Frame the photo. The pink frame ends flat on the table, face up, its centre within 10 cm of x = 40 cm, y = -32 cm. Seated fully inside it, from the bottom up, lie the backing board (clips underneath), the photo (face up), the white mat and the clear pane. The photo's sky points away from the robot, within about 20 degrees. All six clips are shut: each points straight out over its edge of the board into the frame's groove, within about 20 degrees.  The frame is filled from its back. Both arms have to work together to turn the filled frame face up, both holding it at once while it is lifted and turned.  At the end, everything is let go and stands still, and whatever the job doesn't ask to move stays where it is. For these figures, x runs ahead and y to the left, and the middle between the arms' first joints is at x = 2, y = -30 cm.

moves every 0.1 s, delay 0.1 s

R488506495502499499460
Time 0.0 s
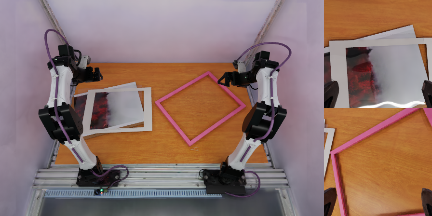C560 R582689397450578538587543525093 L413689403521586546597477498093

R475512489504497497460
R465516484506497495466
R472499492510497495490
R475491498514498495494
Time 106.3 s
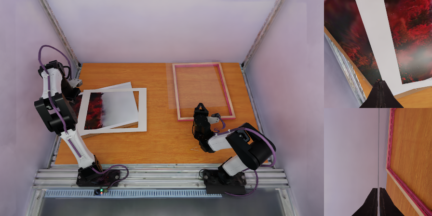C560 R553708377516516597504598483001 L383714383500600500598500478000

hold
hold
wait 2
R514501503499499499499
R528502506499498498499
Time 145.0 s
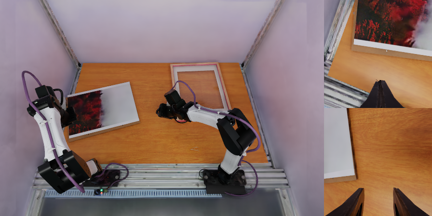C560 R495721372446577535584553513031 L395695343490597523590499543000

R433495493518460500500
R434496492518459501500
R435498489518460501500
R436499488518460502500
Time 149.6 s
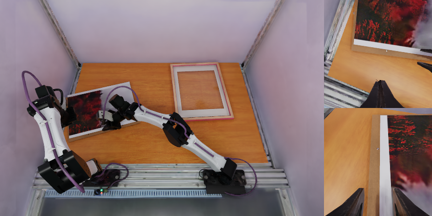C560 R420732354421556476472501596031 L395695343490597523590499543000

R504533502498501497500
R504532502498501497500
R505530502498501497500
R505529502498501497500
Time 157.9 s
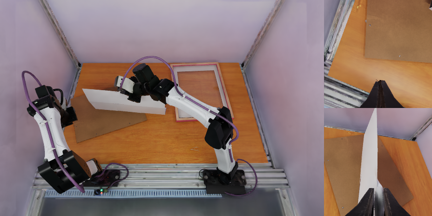C560 R456673374423555532516468593009 L395695343490597523590499543000

R535476535484531505492
R532477532481530508492
R529483530479528510492
R526490528478527511492
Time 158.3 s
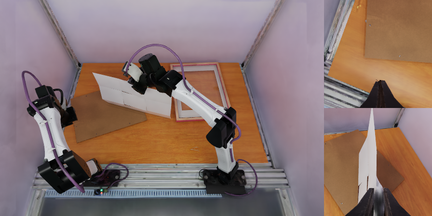C560 R465663382430556544540481590009 L395695343490597523590499543000

R523497528477526511492
R520503528477525512492
R518506529477525513492
R517508529477524514492
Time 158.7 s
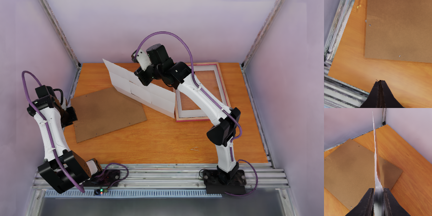C560 R473656387433556548559501581009 L395695343490597523590499543000

R516507529478524516492
R515506529480523517492
R513506527482521516492
R510506524485518515492
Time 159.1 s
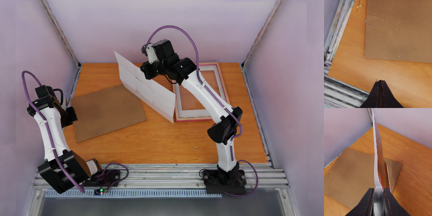C560 R479656393436557552572523565009 L395695343490597523590499543000

R504506519490513511492
R502506518493511510492
R502505517494510509492
R504504518495510509492
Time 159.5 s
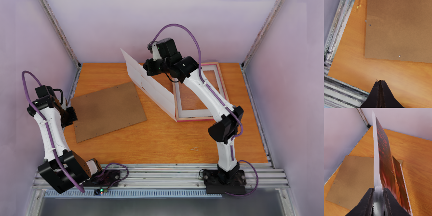C560 R482657396437557553577535554009 L395695343490597523590499543000

R506500519496510510492
R506499519496510510492
R506497517497510510492
R504493514499508509492
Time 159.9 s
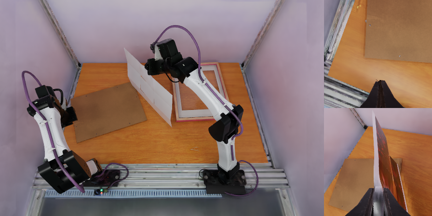C560 R484659399438557554578541547009 L395695343490597523590499543000

R502493511500506507492
R502491510501505506492
R502491509501504505492
R502491509502504505492
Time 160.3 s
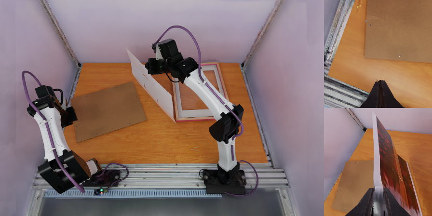C560 R484660400438556555578544544009 L395695343490597523590499543000

R502491509502504504492
R502492508502504504492
R502495506501503502492
R501497504
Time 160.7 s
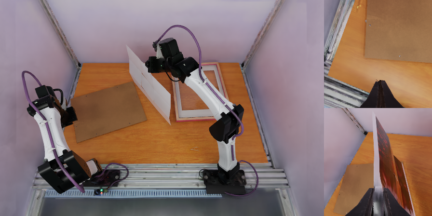C560 R484658401437554557578546543009 L395695343490597523590499543000

R501499502
hold
hold
hold
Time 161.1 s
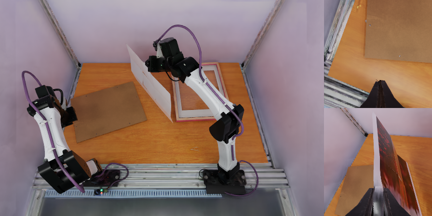C560 R484657402437553557578547542009 L395695343490597523590499543000

hold
R506500509498506505492
R512501516495512511492
R517503523493517516492
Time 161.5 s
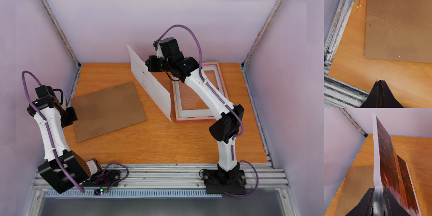C560 R485657403437552558578549540009 L395695343490597523590499543000

R519507526492520518492
R518507527493521520492
R516505527494521521492
R517505527496521522492
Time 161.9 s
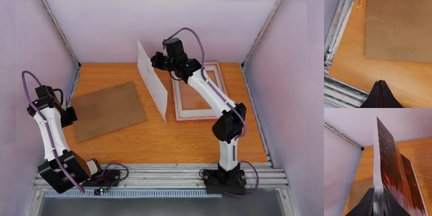C560 R491660410442548566575562521009 L395695343490597523590499543000

R519504529497521523492
R527506525499517519492
R535507521500514515492
R536506515501510511492
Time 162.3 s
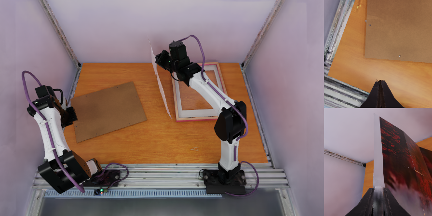C560 R497665418448541575566575504009 L395695343490597523590499543000

R538505509502506506492
R537507504502502502492
R537513500502499498492
R527513498501497498492
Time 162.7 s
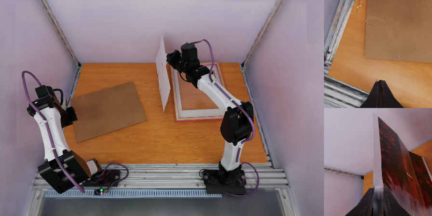C560 R512667422454538580561579498009 L395695343490597523590499543000

R524519497501496495492
R522524497501494493492
R527531496501494491492
R522527496501494492492
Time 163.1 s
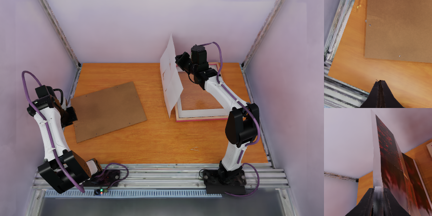C560 R522671423456539581563578497009 L395695343490597523590499543000

R519531496501494492492
R514534496502494491492
R515540495502494490492
R512534496502494492492
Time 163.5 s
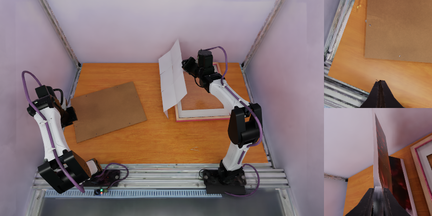C560 R531680423459542581568573497009 L395695343490597523590499543000

R520527498502494491492
R526521499502494490492
R534523499502495488492
R528522497501495489492
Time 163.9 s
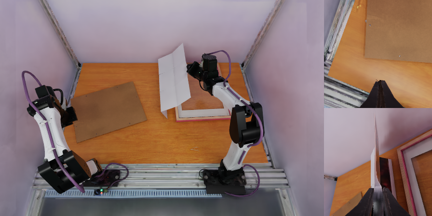C560 R539687424461544581573568498009 L395695343490597523590499543000

R525526495500494488492
R523527495500493487492
R527533494500493485492
R523531494499494487492
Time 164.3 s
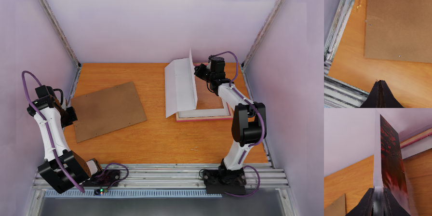C560 R550692424466547582580560498009 L395695343490597523590499543000

R520538495499494487492
R515543495499493487492
R516553496499493486492
R512550497498494489492
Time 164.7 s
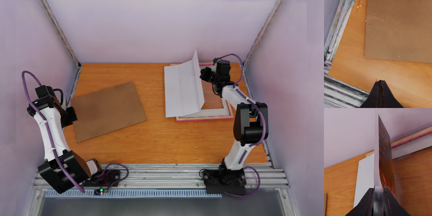C560 R559697424471549582586551500009 L395695343490597523590499543000

R518551498497495487492
R523549498497495485492
R530549498497495482492
R524544497497496485492
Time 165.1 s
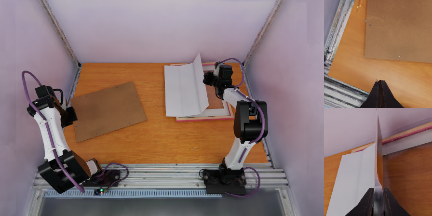C560 R566705424476551582591541501009 L395695343490597523590499543000

R524547496496496485492
R525547496496496484492
R528548496496496483492
R526546496496497485492
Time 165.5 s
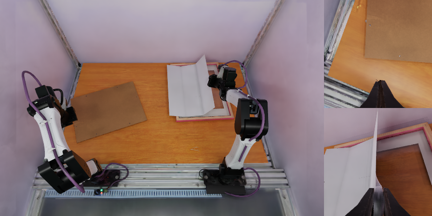C560 R574711425481553583596529503009 L395695343490597523590499543000

R521544494495497487492
R514540495496496489492
R511539494496496491492
R510538494495497492492
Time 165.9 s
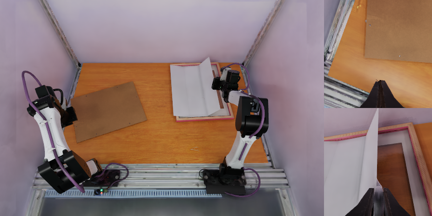C560 R581717426487554583598519503009 L395695343490597523590499543000

R509537493495498493492
R507535493495498494492
R504532492495498495492
R504532492494498496492
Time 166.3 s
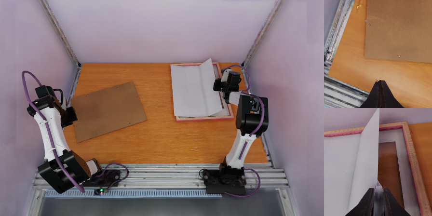C560 R584720426489554583599514504009 L395695343490597523590499543000

R504533492494498496492
R505535492494498496492
R504534492494498496492
R502532492494498497492
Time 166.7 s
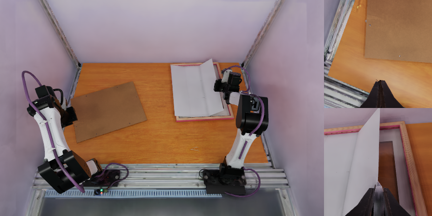C560 R586721426490554584599511504009 L395695343490597523590499543000

R500530491494498498492
R499529491494498498492
R499529491494498498492
R499529491493498499492
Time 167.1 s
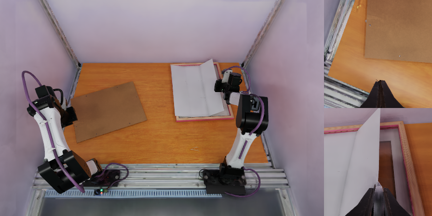C560 R587722426491554584599510505009 L395695343490597523590499543000

R499527491493499499492
R499518494495499500492
R498508496
R497502498
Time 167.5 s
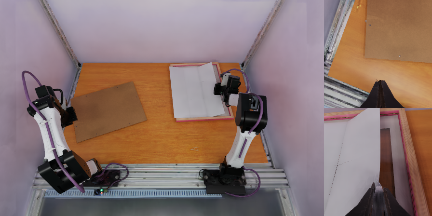C560 R587728424491558581600509504009 L395695343490597523590499543000

R498502498
R498502498
R498502498
R498502498
R498502498
R498502498
R498502498
R498501499
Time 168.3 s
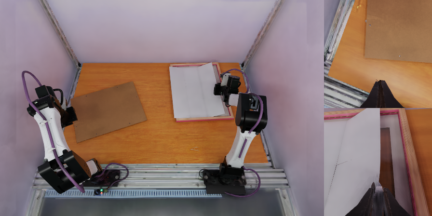C560 R587729424491558581600509504009 L395695343490597523590499543000

R498501499
hold
hold
hold
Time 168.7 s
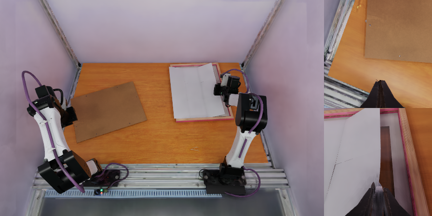C560 R587729424491559580599509504009 L395695343490597523590499543000

hold
R499499500
R499498500
R499499500
R499498501
R499498501
R504501502
R508503502
R513505503
R517508504
R515507504
R515504506
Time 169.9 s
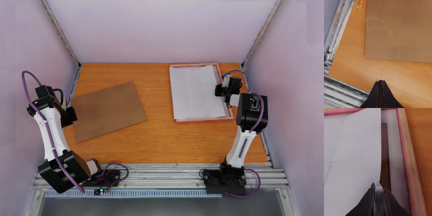C560 R589732423489560579599511505009 L395695343490597523590499543000

R514499508503500497492
R516497509504500497492
R517497510504501497492
R518496511504501497492
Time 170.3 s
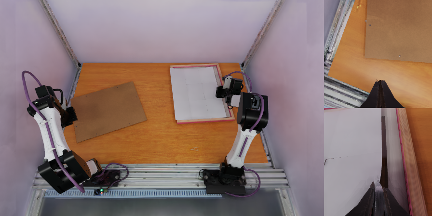C560 R591734422488562578599512505009 L395695343490597523590499543000

R518494513505501497492
R517492514505501497492
R515490514506501497492
R512488514506501497492
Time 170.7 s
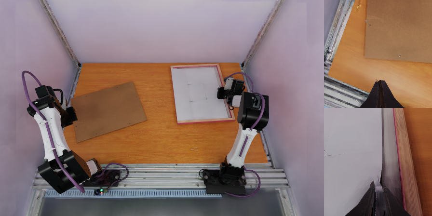C560 R593737422488562577599512505009 L395695343490597523590499543000

R510487513506501497492
R510487514506501497492
R510487514506501497492
R509488512505502497492
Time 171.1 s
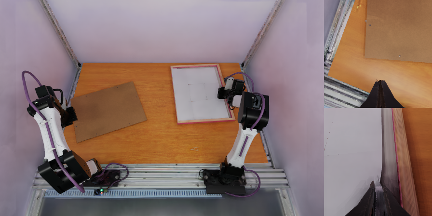C560 R594736422488562578599512506009 L395695343490597523590499543000

R507491509504502498492
R504495505503501498492
R503498503
R503499501
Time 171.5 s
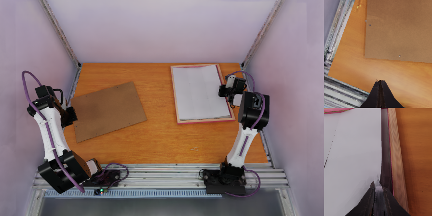C560 R595734425489559580599510506009 L395695343490597523590499543000

R502500500
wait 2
R503500498
R504500496
R505499495
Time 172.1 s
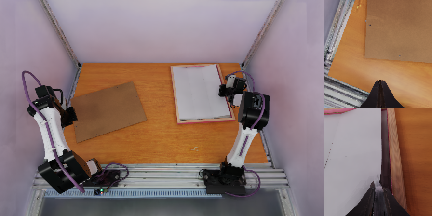C560 R596734425490558581599509506009 L395695343490597523590499543000

R505499493
R504499492
R502499491
R500499491
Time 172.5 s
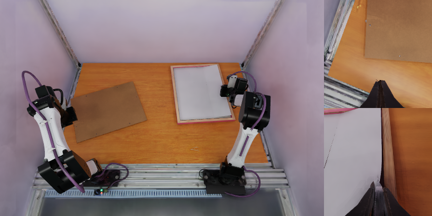C560 R598734425491558581600509505009 L395695343490597523590499543000

R498499492
R496499492
R496499492
R496499492
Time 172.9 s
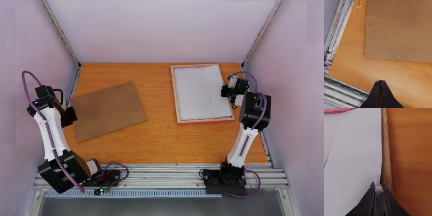C560 R599734424492558581600508504009 L395695343490597523590499543000

R496497494
R497493497
R498493498
R498495499
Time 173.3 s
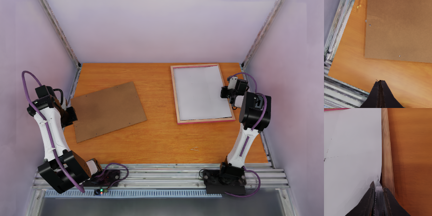C560 R599734423492559580600508504009 L395695343490597523590499543000

R498499499
R498502499
R499503499
R499503499
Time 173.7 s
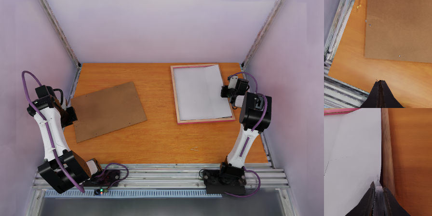C560 R598733423491558581600509505009 L395695343490597523590499543000

R499503499
R500502499
hold
hold
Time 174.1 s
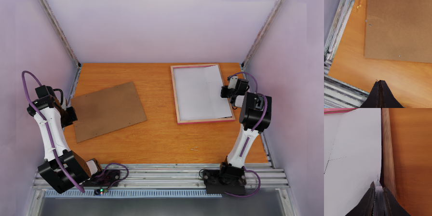C560 R598733422491559581599509505009 L395695343490597523590499543000

hold
hold
R498502500
R497502500
R497502500
R497502500
R497502500
R497502500
R498501501
R498500501
R499500502
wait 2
R500500501500500500514
R500500501500500500512
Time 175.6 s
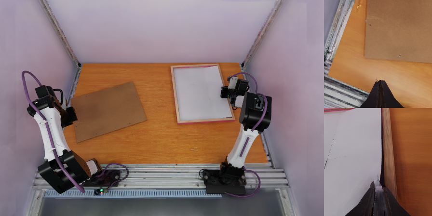C560 R598734422490559580599509505009 L395695343490597523590499543000

R500500501500500500510
hold
hold
hold
